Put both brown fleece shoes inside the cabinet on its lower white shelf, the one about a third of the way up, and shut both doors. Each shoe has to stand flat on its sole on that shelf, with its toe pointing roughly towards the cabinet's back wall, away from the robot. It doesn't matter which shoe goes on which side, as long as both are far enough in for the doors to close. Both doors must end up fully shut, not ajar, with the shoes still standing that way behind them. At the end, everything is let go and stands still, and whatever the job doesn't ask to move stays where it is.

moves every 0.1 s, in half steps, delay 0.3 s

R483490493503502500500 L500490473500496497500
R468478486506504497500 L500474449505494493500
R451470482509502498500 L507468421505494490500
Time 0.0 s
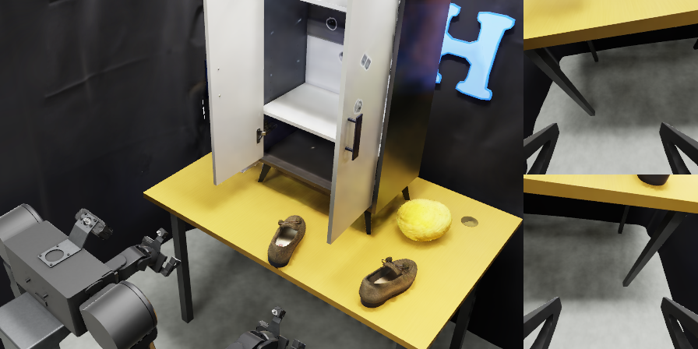C535 R523851538562554557573485434099e449826446 L423849630548554569575516435099e340826546

R449472479507502499500 L509470411502494490500
R456466481509504498500 L511464417503494489500
R457462482510504496500 L510460421505494488500
R454464482509504498500 L508464420503494489500
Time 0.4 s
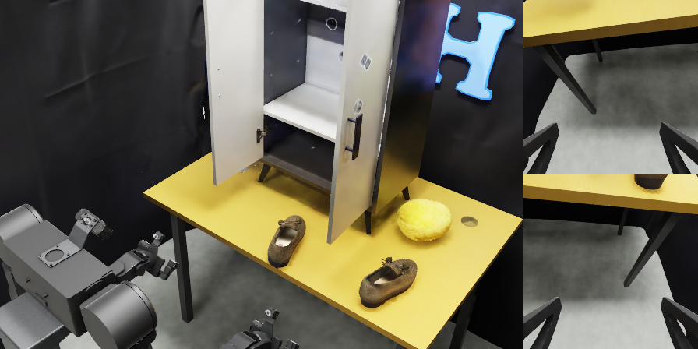C535 R517848536564552557572487432099e444827444 L421846622545551573579515441100e340828538

R454468479509504498500 L506466420502494490500
R454466482509502498500 L507464418503494489500e493498442
R453466481509502498500 L506462420505494490500e488496448
R454466479509504498500 L508464420505496490500
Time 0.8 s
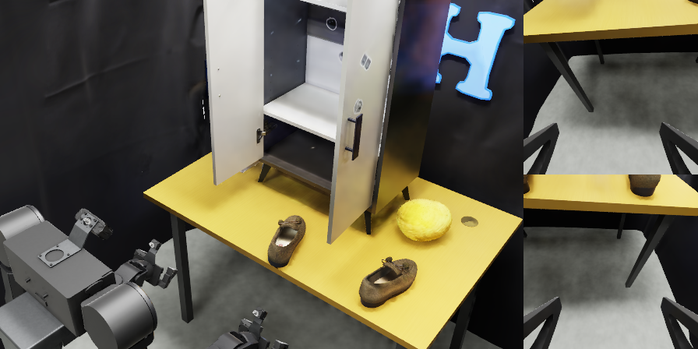C535 R510842532566548558570490429099e436828440 L422841608543548577583512446100e340829524

R453466481509504498500 L507466421503494489500
R451466482509504498500 L506466420502494490500e495492450
R454466482509504498500 L505466422501494489500e488492465
R453466481509502498500e463490474 L507462424505496490500
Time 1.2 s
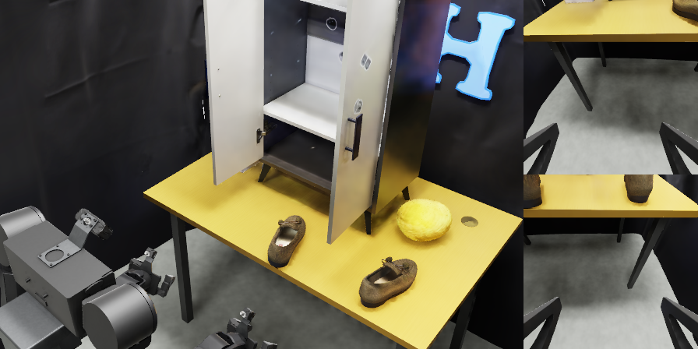C535 R502837529568544559568493427099e427827436 L422836594540543581587510452100e340828514

R454466479509504498500e469490472 L501466426503494492500
R471476486e481492479 L503480446498496491500e492496488
R488488495e492496491 L505488476e484504533
R488484492503500497500 L505480479506504497500
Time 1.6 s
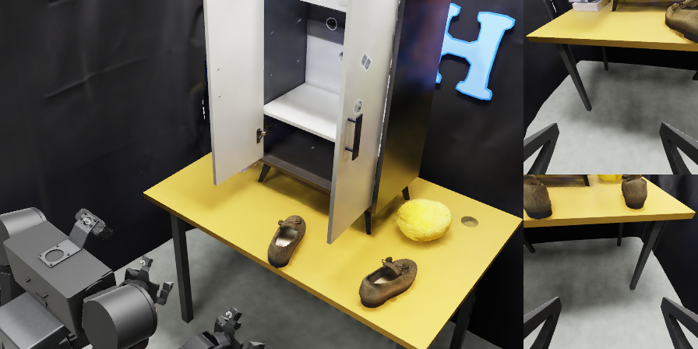C535 R494831525571540559565497424099e419826433 L422831580537539584590507458100e339827506

R483482491 L505476482507500496500
R477482486503502500500 L508476464502498493500e501500501
R483490491e491496490 L500486473e493502519
R481488493e494496487 L507486469503504497500
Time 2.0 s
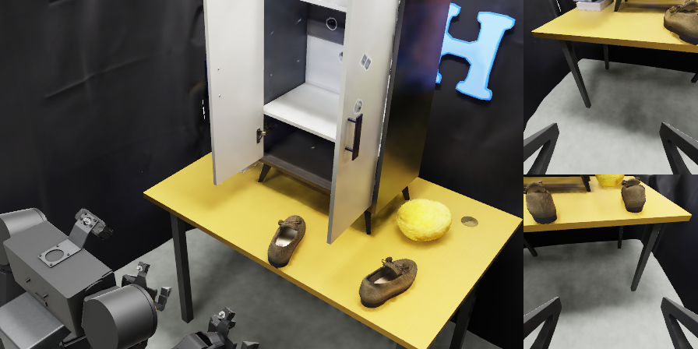C535 R490828524571538559565498424099e417826431 L422829574536538585591505460100e337827505

R481486493501500499500 L498484477506500497500
R488488489e495494486 L502488482e496502520
R489492491 L500492479e496504520
R489490494503500497500 L505486482504502499500
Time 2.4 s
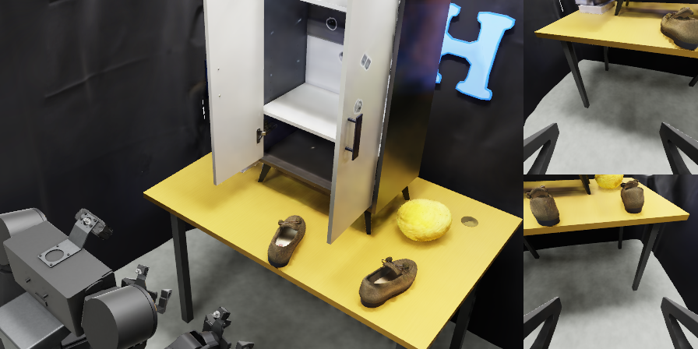C535 R487826523572537559564500423099e415825430 L422827569534537586592503462100e338827505

R489490488 L503484489
R488494489 L505488485e502504514
R489490491e507494483 L505486482502500496500e505504517
R492492494e509496486 L511486488504504496500e501506528
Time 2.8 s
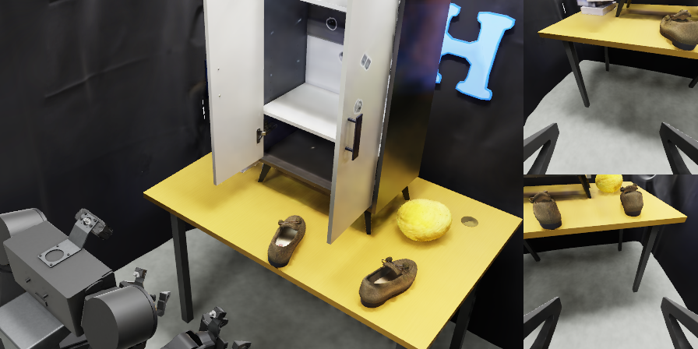C535 R485825522572535559563500423099e414824428 L421826566533536587593502463100e337827506

R492492494 L504488496
R493494490500500497500 L506490495506502500500
R495494491 L503494494
R496498493 L504498496e502502511
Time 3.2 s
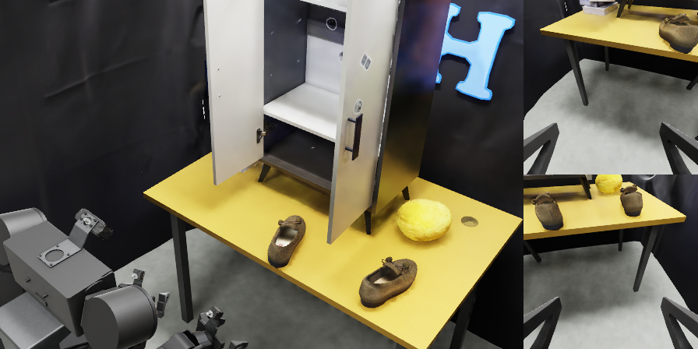C535 R484824522573535559563501422099e414824427 L422824563533536587594499465100e338827508

R499496493 L504498496e504502513
R499498493 L507494499
R497496494 L504494504
R497498494 L503494503
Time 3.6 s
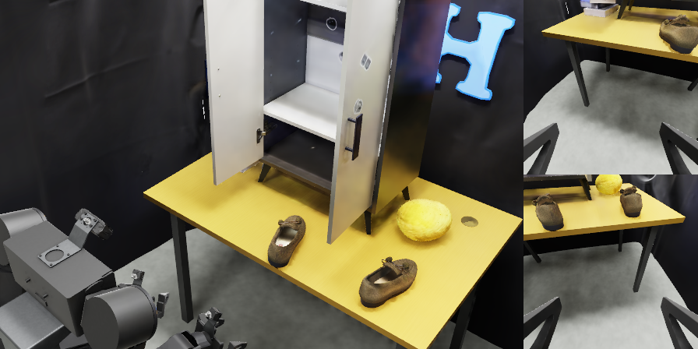C535 R483824521573534559563501422099e413824426 L421824562532536587594500465100e338827509

R499498496 L503494503
hold
hold
hold
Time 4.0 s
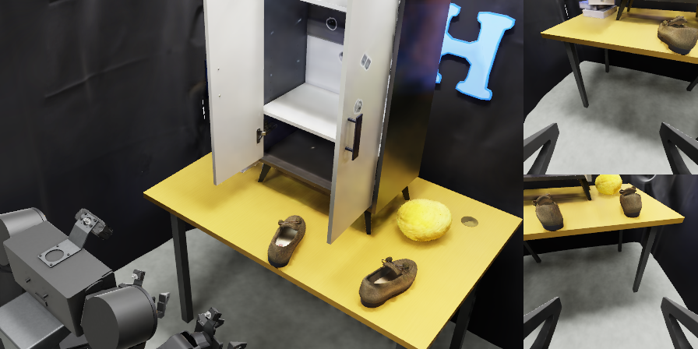C535 R483823521573534559563501422099e413823426 L422823562533535588594500465100e338828510

hold
B504498501
B509496501
B513494501
B517492500
B519490500
B519490500
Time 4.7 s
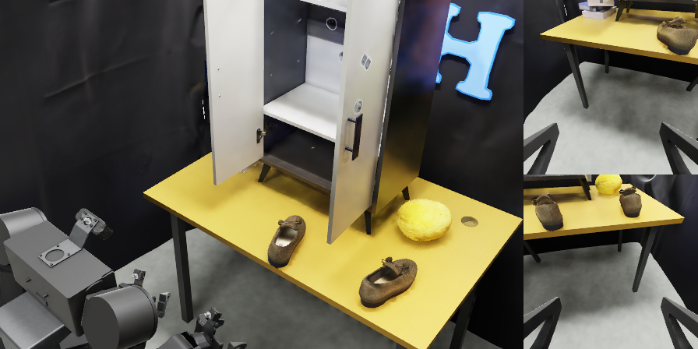C535 R483823521573534559563500422099e413823426 L422823562533535588593500464100e339828510

B519490501
B519490501
B519490501
B519490500
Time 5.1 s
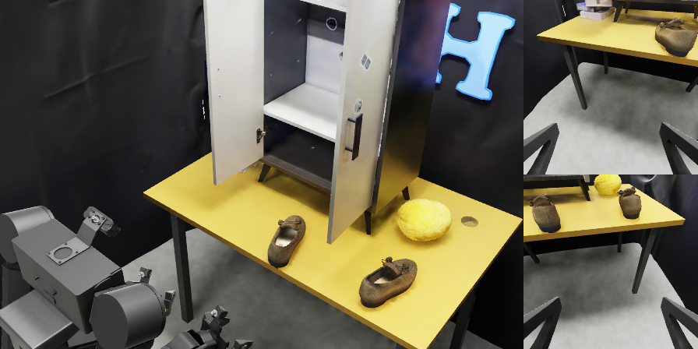C535 R487823523573534559563500422099e418823428 L427823564533535588593500464100e343828512

B519490500
B519490501
B519490501
B519490501
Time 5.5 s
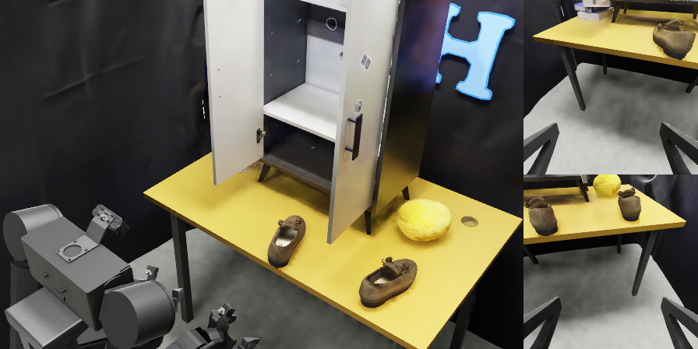C535 R492823525573534559563500422099e422823430 L431823566533535588593500465100e347828514

B519490501
B519490501
B519490501
B519490501
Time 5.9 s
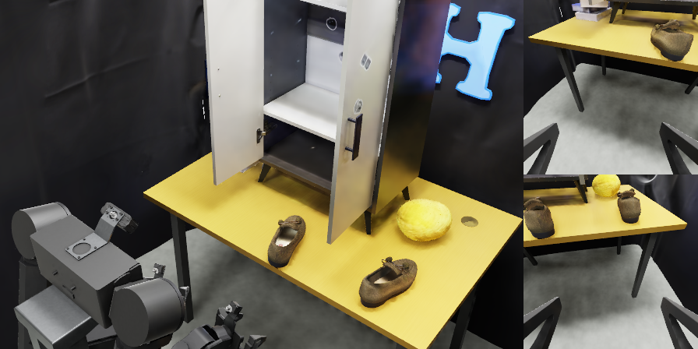C535 R497823527573534559563500422099e427823431 L436823568533535588594500465100e352828516

B519490500
B519490500
B519490501
B519490501
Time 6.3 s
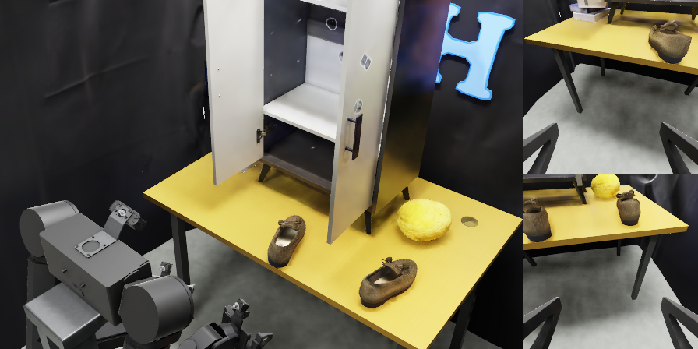C535 R501823529573534559563500422099e432823433 L440823570533535588594500465100e357828518

B519490501
B519490501
B519490500
B519490500
